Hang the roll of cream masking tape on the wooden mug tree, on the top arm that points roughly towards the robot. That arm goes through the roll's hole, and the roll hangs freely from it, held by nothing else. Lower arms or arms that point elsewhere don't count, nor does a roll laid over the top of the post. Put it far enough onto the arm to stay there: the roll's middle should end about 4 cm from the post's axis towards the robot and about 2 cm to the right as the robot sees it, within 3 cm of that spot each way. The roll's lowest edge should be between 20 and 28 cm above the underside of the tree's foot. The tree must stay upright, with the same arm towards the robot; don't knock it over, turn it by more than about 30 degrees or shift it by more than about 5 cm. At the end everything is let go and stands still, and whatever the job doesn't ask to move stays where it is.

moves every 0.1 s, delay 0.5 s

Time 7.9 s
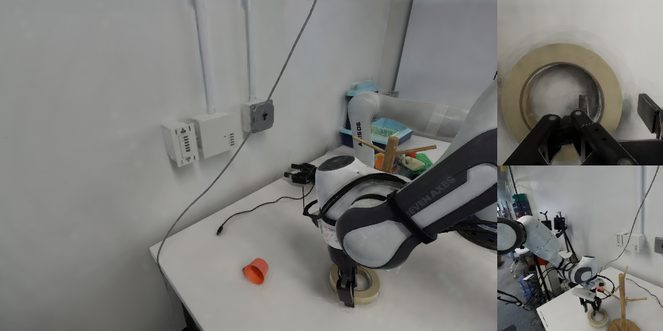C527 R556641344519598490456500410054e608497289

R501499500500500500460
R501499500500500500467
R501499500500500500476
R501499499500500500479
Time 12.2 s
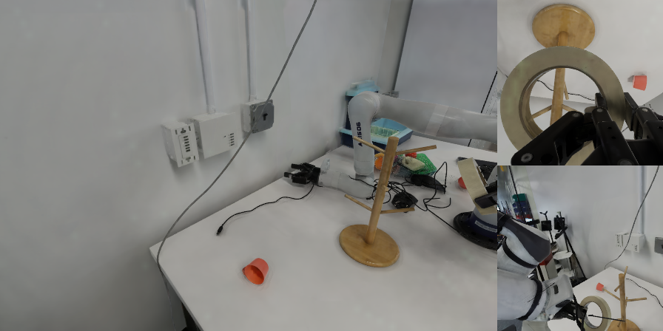C527 R609574349442572539446502416021e670453245

R487482527504501506490
R488484525504501506490
R489486523503500505490
R490487520503500505490
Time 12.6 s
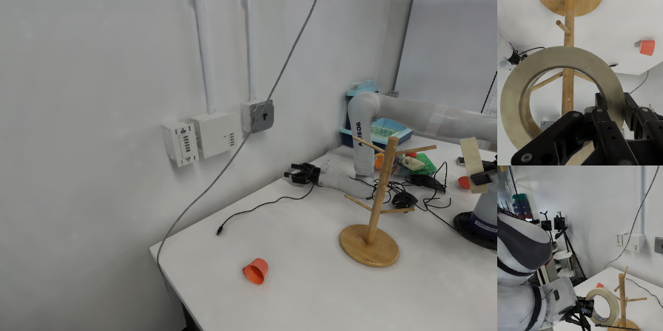C527 R608566355433559544446501416021e673453244

R491487520503500505490
R491487519503500505490
R491487519503500505490
R493489516503501503490
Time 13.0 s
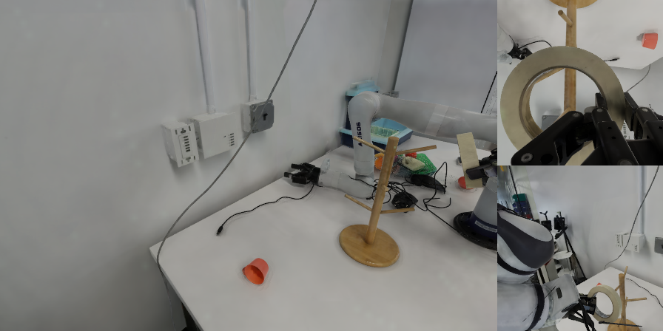C527 R607565357432557545446501416021e672453245

R495494511
R496498505
R497500501
R498500499
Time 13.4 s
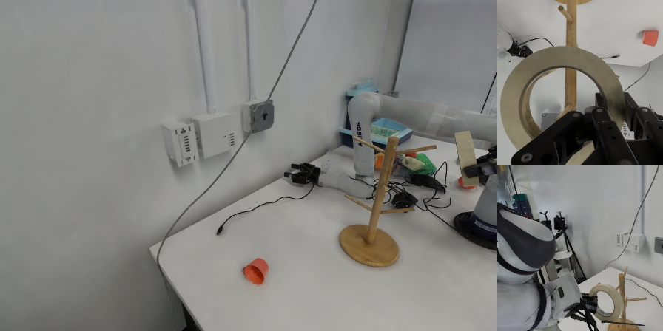C527 R606563358431556545446501416021e671453246

R500500498
R500499498
R501499498
R501499498
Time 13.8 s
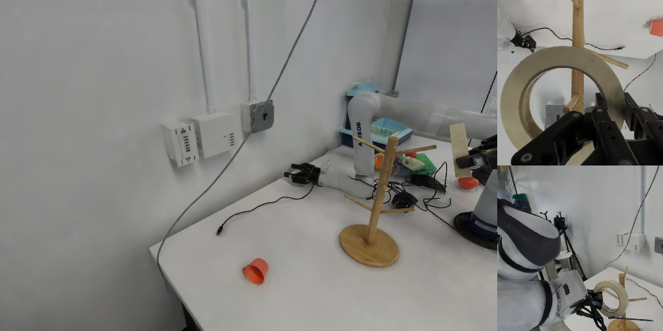C527 R605561362430553547445502417021e670453248

R501499498
R501499498
R501499498
R501499498
R492502504
R484504510
R474511518
R469517523
R472520522
R475524520
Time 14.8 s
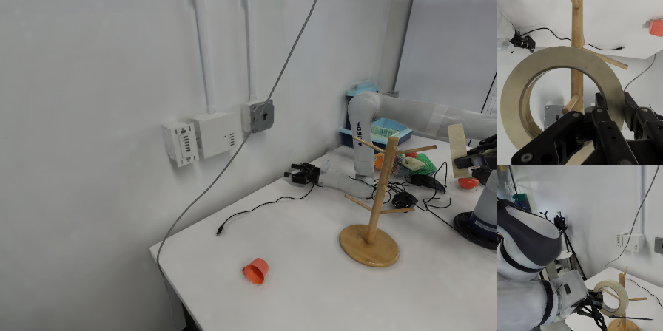C527 R604561362430553547445502416021e669453248

R478524518
R481522516
R483519514
R485517512
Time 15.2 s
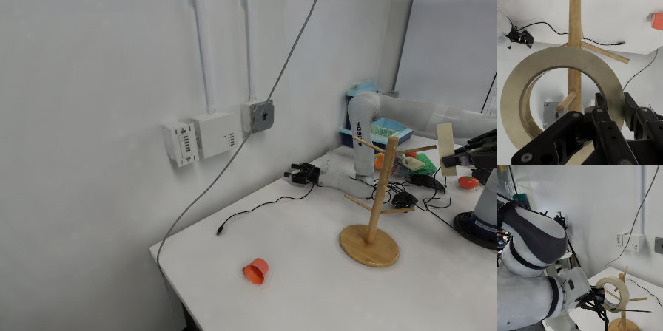C527 R599562365429552548444502417021e666453251

R487513510
R489512508
R490512507
R490513507
